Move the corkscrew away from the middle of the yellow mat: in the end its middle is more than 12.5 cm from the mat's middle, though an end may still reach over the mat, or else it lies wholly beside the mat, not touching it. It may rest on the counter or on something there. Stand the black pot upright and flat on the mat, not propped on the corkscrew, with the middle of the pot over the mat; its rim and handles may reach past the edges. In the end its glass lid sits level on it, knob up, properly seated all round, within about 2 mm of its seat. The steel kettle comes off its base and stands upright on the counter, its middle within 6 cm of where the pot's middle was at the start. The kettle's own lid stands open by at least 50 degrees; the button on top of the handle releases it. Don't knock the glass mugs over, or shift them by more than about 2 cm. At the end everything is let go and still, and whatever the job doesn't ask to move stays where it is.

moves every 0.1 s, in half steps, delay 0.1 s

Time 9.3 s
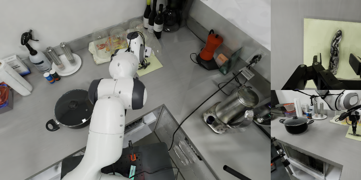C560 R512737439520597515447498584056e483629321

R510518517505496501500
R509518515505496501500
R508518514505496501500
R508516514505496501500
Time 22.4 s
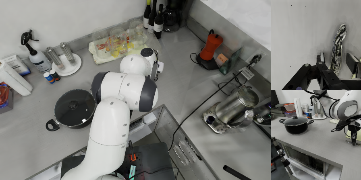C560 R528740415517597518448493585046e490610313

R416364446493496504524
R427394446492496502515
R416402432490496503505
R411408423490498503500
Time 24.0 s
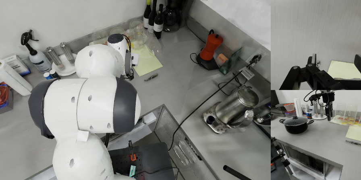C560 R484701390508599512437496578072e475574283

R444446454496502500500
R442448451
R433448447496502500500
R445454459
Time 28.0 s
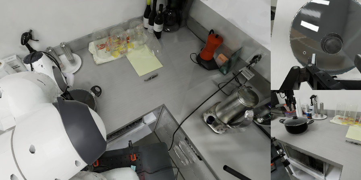C560 R409692345500600500426500567072e462564258

R493476500498506501500
R494480501
R496488505
R499496505
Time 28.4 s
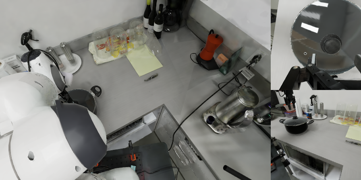C560 R408689344500600500428500569072e463564257

R500502504
R502506503
R499506503
R499506503
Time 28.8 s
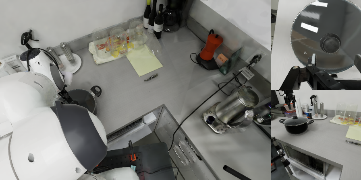C560 R408688344500600500428500570072e463564256

R498506501
R498506501
R498504501
R499504503
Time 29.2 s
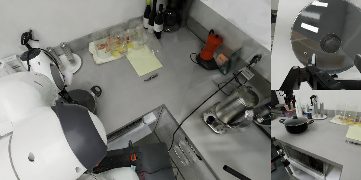C560 R408688344500600500428500570072e463564256

R498502504
R498500504
hold
hold
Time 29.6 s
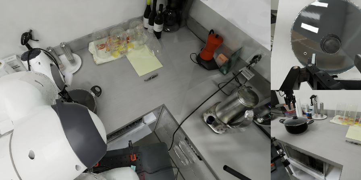C560 R408689344500600499428501570072e463564257

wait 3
R498528501
R498552501
R497556502
R498564504
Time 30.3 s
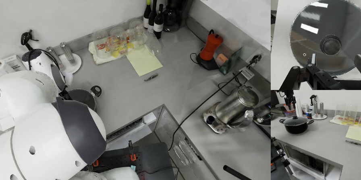C560 R407691344500600498428501570072e462565259

R499560503
R502554503
R504538502
R505532501506502499500
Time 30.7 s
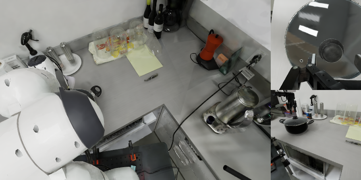C560 R406699344500600497427502569072e460566265

R505526501506502499500
R504526500506502499500
R504526500506502499500
R504522500506502499500
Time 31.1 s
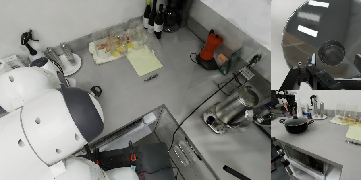C560 R406703345500600497427502569072e459567267

R504520500
R504520500
R504518500
R504514500
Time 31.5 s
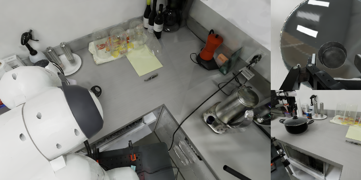C560 R406706345500600498427502569072e459568269

R506510499
R503506498
R503504498
R503502498504502500460
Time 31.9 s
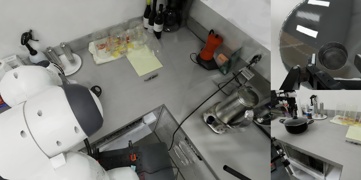C560 R407707345500600498427502569072e459568270

R506504499504502500460
R505502497504502500460
R505502497503502501460
R503498498503500501460
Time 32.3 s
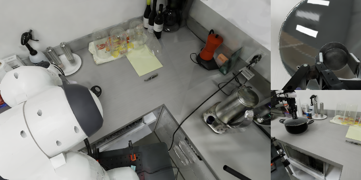C560 R407707345500600499428501569048e459568270

R502498499503500501460
R502498499503500501460
R502498499501500502460
hold
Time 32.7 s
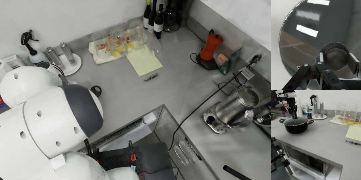C560 R407707345500600500428500569047e459568270

hold
hold
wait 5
R502472499
R502444499
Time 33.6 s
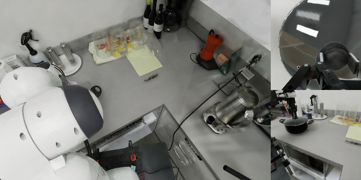C560 R407707345500600500428500570047e459568269

R534420510
R567400522
R593410530
R606430532
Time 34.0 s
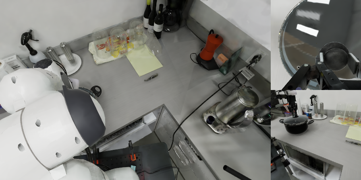C560 R411701346498600500428499570047e461566265

R604454528
R576470517
R570474518
R569474521
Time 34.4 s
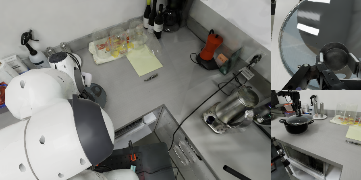C560 R427698351499600501429499570047e465565261

R579472527
R567470525
R572470526
R573470528
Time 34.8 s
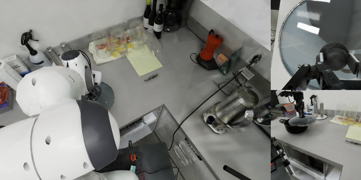C560 R438698354499600500429499570047e467565262

R581470530
R568470527
R570470530
R572470533
